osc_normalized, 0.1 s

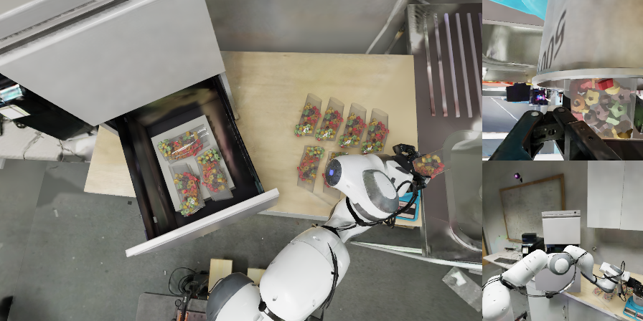R 627 -660 126, 15 -89 -44, 99 16 1, 60. Camera 438 -208 952, 24 12 -96, 3 -99 -11

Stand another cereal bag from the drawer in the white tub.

[0.000, 0.000, 0.000, 0.000, 0.000, 0.000, -0.43]
